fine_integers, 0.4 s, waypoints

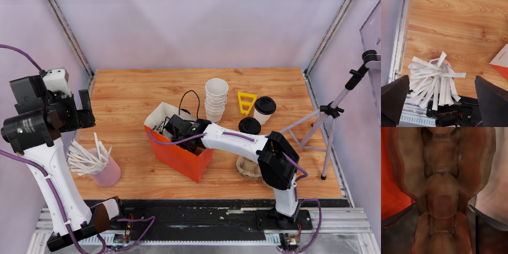R 231 65 81, 21 34 -92, 86 -51 0, 59. L 212 365 370, 70 13 -70, 18 -98 0, 85. Camera -166 22 945, 52 2 -85, 0 -100 -2
23102,6501,8120,-25153,-14279,-5298,5915,21240,36540,37036,-28196,-2491,-11898,8496

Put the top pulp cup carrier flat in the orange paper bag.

23010,6877,15784,-24447,-13677,-5179,3584,21266,36550,37043,-28194,-2487,-11901,8502
